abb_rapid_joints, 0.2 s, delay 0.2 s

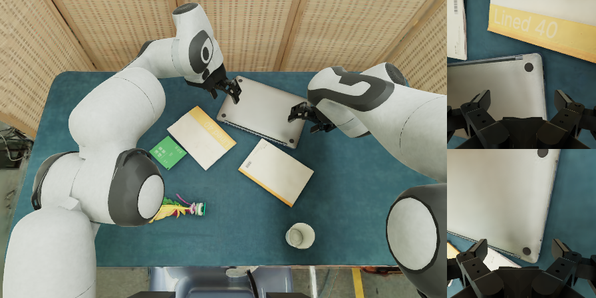R joints -10 28 4 -115 34 142 -64, 612 -262 75, 10 37 -93, -23 -90 -38, 85. L joints -4 62 -18 -57 -6 110 153, 710 -9 73, -20 -32 -93, 46 81 -38, 85. Camera 211 0 851, 37 0 -93, 1 -100 1
T_ROB_R: MoveAbsJ [-10.1,28.5,4.1,-115.3,33.6,141.9,-64.2], vmax, fine, tool0;
T_ROB_R: g_MoveTo 84.9;
T_ROB_L: MoveAbsJ [-4.1,62.2,-17.7,-56.6,-5.7,110.1,153.3], vmax, fine, tool0;
T_ROB_L: g_MoveTo 84.9;

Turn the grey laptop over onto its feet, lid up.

T_ROB_R: MoveAbsJ [-10.4,33.5,5.3,-114.3,35.2,145.8,-66.6], vmax, fine, tool0;
T_ROB_L: MoveAbsJ [-2.7,66.3,-20.4,-56.2,-2.5,114.0,153.9], vmax, fine, tool0;
